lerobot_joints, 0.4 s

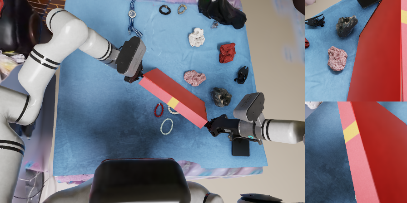R joints -8 68 -72 -117 -80 -93 159, 208 -266 205, 16 48 -86, 65 -71 -27, 0. L joints -69 -103 92 59 108 91 -102, 383 -41 208, -3 -55 -84, -87 43 -25, 0. Camera 149 5 861, 21 -12 -97, -2 -99 12
{"right_j1.pos": -8.1, "right_j2.pos": 67.5, "right_j3.pos": -71.9, "right_j4.pos": -117.0, "right_j5.pos": -80.0, "right_j6.pos": -92.5, "right_j7.pos": 158.9, "right_grip.pos": 0, "left_j1.pos": -69.3, "left_j2.pos": -103.0, "left_j3.pos": 91.9, "left_j4.pos": 59.1, "left_j5.pos": 108.2, "left_j6.pos": 90.5, "left_j7.pos": -101.7, "left_grip.pos": 0}

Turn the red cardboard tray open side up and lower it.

{"right_j1.pos": -5.9, "right_j2.pos": 65.9, "right_j3.pos": -70.1, "right_j4.pos": -114.8, "right_j5.pos": -79.9, "right_j6.pos": -92.3, "right_j7.pos": 158.3, "right_grip.pos": 0, "left_j1.pos": -73.1, "left_j2.pos": -103.3, "left_j3.pos": 90.1, "left_j4.pos": 52.9, "left_j5.pos": 106.9, "left_j6.pos": 88.3, "left_j7.pos": -97.7, "left_grip.pos": 0}
